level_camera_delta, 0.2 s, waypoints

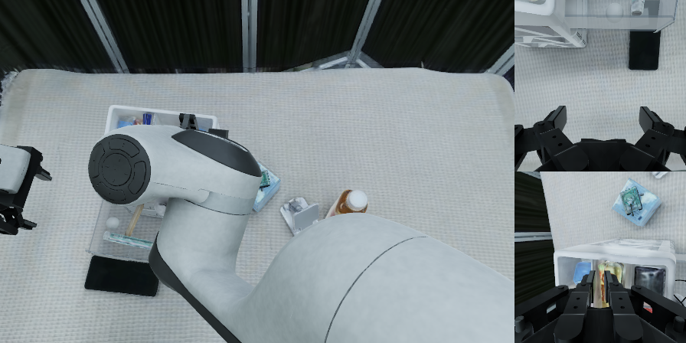R -108 632 285, 7 88 46, -9 47 -88, 12. L -405 684 203, 8 100 -1, -11 0 -99, 85. Camera 884, 1 93 36, 100 -1 0

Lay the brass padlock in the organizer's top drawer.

R496516500499498502499 L500500499500500500499
